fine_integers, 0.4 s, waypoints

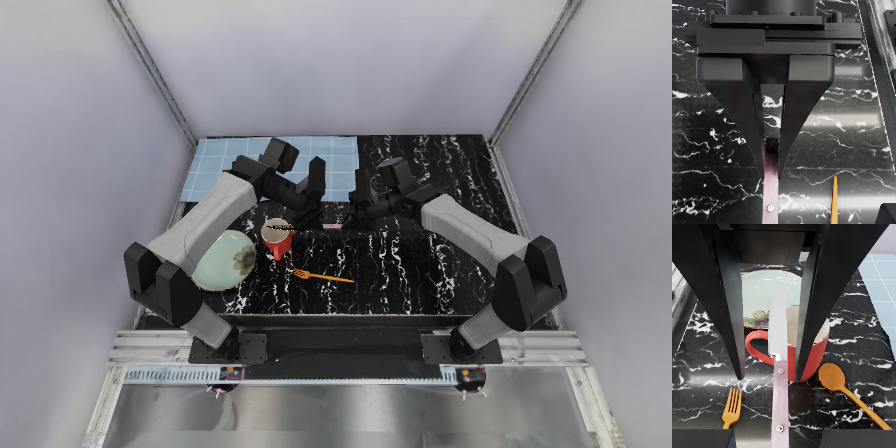R 281 -5 166, -1 89 -46, 100 0 -2, 9. L 275 62 199, -2 -74 -67, -100 0 3, 35. Camera -116 9 853, 51 1 -86, 0 -100 -1
28114,-474,16553,-15582,-15406,-9291,919,27528,6220,19878,17299,-17008,7368,3499

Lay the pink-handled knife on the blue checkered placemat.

29831,602,16418,-16427,-14555,-10272,0,26607,11563,21618,19124,-15678,8587,3458
